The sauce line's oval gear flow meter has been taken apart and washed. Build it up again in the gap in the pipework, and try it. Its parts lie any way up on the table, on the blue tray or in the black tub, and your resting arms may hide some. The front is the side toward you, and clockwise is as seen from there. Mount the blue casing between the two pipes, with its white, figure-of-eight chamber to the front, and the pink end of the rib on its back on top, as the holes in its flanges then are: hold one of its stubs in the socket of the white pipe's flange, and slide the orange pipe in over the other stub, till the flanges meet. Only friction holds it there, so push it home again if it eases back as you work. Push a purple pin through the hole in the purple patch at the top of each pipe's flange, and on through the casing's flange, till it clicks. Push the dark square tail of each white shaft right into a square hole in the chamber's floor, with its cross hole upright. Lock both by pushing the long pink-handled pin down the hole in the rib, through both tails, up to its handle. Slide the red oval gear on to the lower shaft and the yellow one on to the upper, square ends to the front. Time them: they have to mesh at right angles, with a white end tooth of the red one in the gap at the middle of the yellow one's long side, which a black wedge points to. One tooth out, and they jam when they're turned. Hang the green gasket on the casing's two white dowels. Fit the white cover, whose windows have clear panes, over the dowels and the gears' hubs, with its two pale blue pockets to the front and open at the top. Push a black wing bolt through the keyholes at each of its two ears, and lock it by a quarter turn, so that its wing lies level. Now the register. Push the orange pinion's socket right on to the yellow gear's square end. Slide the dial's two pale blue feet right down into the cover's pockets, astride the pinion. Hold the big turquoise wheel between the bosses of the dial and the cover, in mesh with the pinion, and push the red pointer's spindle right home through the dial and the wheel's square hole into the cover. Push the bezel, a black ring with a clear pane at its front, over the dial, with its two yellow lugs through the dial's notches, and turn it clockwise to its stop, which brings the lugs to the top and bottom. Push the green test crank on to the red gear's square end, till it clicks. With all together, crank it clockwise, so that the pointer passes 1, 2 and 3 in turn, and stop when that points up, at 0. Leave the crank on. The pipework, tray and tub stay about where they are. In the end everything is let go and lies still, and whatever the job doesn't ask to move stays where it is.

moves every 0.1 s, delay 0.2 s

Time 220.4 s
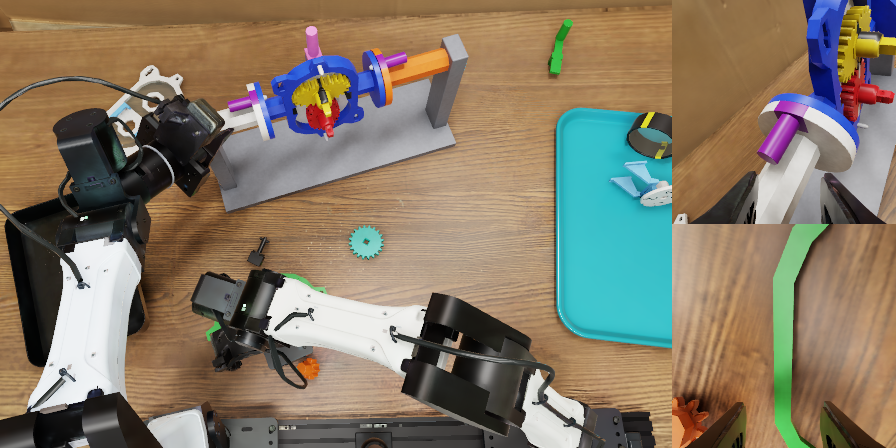C571 R479723279499600500463499593037 L461669343555538575569529434031

R508515502
R508515503
R508512503
R508510502
R508508502
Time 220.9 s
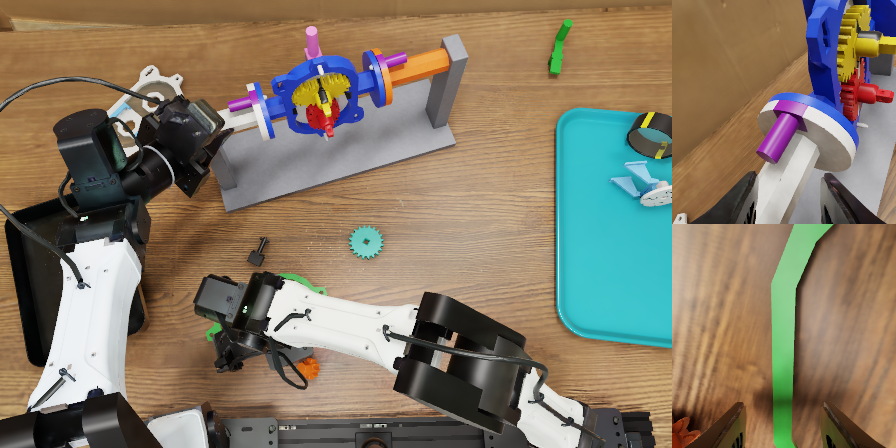C571 R479727279499600500463500593037 L461669343555538574569529434031

R508507502
R508507503
R507507503
R506505502
R504503503
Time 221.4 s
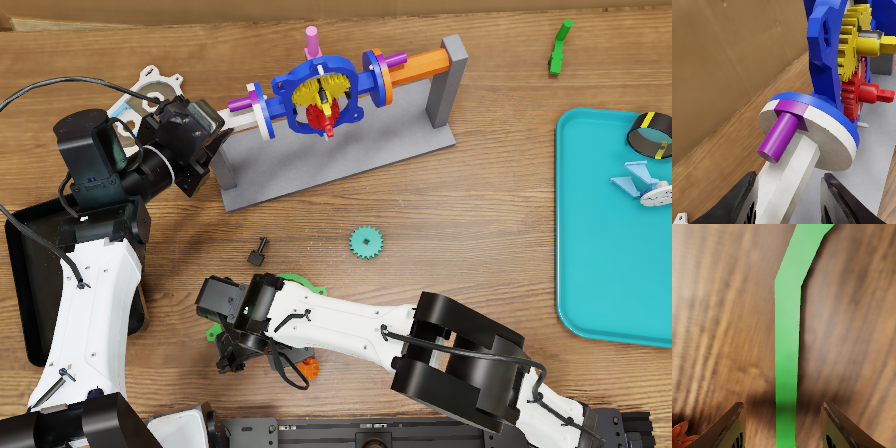C571 R479728278500600500463500593037 L460669343555538575570529434031

R502501502
R502501502
R502501502
R502501502
R502501502
R502501502
R502501502
R502501502
R502501502
R502501502
R502501502500501500463
R502501502500501500463
R503501499500500499487
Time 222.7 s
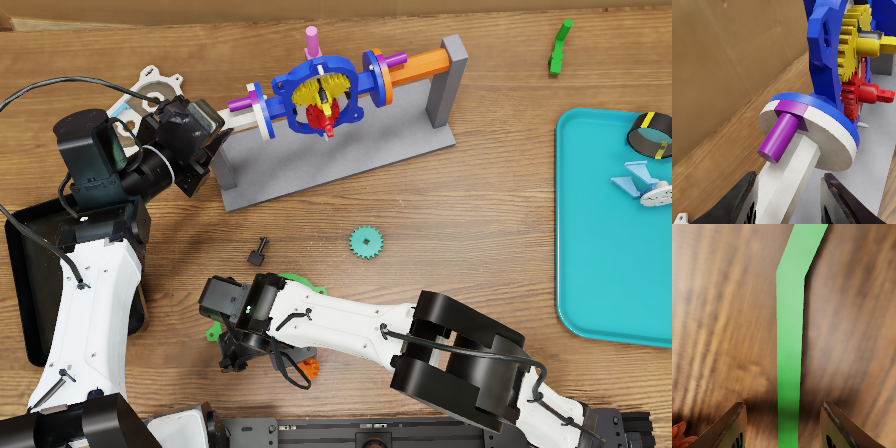C571 R480729279500600500464500593025 L460669343554538575570529434031

R503501498500500499492
R502501498500500499492
R503501498500500499492
R503501498
R503501498
R503497498
R504493498
R503482500
R501470502502502500492
R491466515509507508492
R477464528516512518492
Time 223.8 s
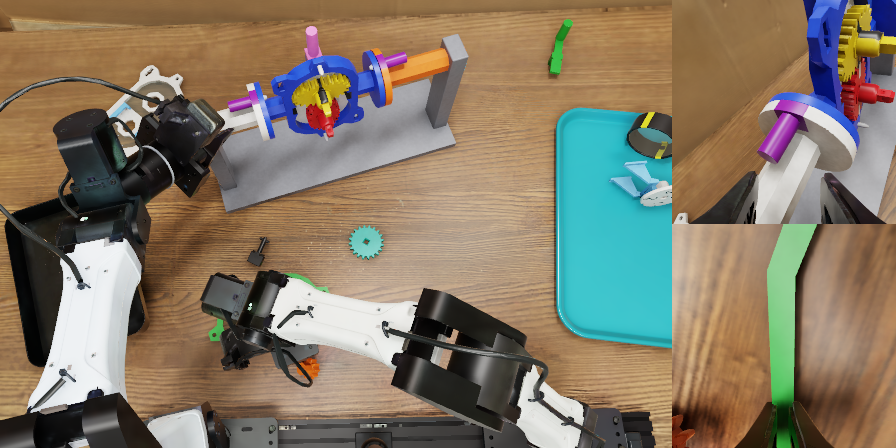C571 R482728279502600499464502593009 L460669343554538575570529434031

R471466541524519527492
R476469549528524530492
R486468551527529531492
R495465551525532531492
R502456548523533533492
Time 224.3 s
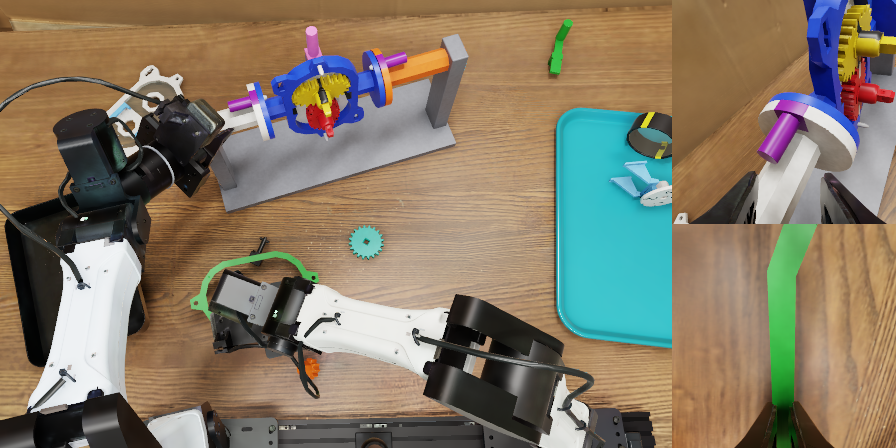C571 R474724288476595520483476596009 L460669343554538575570529434031

R506449546522534535492
R514443541520534537492
R521441537518534538492
R530439533516533540492
R535438530514533541492
